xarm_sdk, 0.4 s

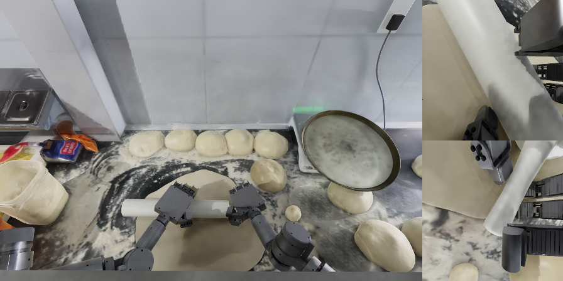R 408 -112 27, -9 -10 -99, -98 20 7, 18, tips -59 -79 125, -64 -103 127, -38 -116 123, -6 -90 64. L 418 117 31, -1 0 -100, 100 0 -1, 62, tips -57 72 135, -69 146 128, -36 147 125, -11 105 33. Base. Camera 59 0 806, 69 1 -73, 1 -100 -1
right.set_servo_cartesian([407.7, -112.1, 27.3, 175.9, -6.6, -101.4])
right.set_gripper_position(122)
right.move_thumb(-59.5, -78.7, 125.0)
right.move_index(-63.6, -103.4, 127.4)
right.move_middle(-37.6, -115.8, 123.0)
right.move_ring(-5.5, -89.9, 63.7)
left.set_servo_cartesian([417.8, 116.7, 31.0, -179.5, 0.1, 89.8])
left.set_gripper_position(407)
left.move_thumb(-57.2, 71.5, 135.5)
left.move_index(-69.2, 145.6, 127.6)
left.move_middle(-36.2, 147.1, 125.3)
left.move_ring(-10.9, 104.6, 32.7)
base.move(0.0, 0.0, 0.0)

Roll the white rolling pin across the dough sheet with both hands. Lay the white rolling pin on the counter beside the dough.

right.set_servo_cartesian([430.5, -110.5, 27.4, 175.9, -6.5, -101.3])
right.set_gripper_position(69)
right.move_index(-63.9, -104.1, 128.1)
right.move_middle(-37.6, -115.6, 122.9)
left.set_servo_cartesian([440.5, 118.3, 30.8, -179.4, 0.2, 89.8])
left.set_gripper_position(178)
left.move_thumb(-57.2, 71.6, 136.2)
left.move_middle(-36.4, 147.5, 125.4)
left.move_ring(-10.8, 104.6, 33.2)
